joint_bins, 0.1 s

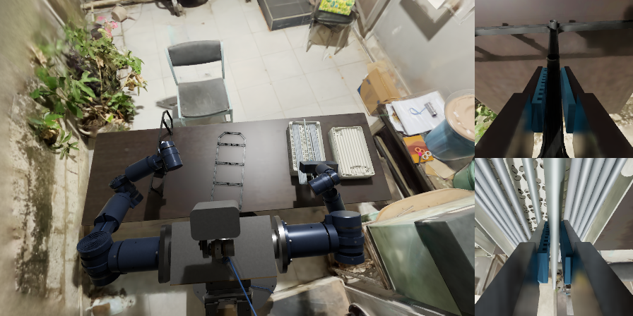R joints 110 -77 68 126 5 -110 29, 387 -455 160, 54 -4 -84, 7 100 0, 8. L joints -135 -85 156 -98 -33 131 31, 416 339 176, 6 40 -91, -99 16 1, 11. Camera 1 -48 1277, 37 -2 -93, -8 -100 -1

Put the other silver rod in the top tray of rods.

128 128 127 128 128 127 128 0 128 128 128 128 128 128 128 0
